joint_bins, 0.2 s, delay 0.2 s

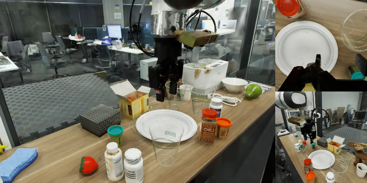R joints -3 8 5 -123 0 130 0, 552 26 170, -3 3 -100, -3 100 3, 61. Camera 289 432 376, 63 -68 -37, -74 -67 -4

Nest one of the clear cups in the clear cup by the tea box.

131 127 130 125 128 130 133 187
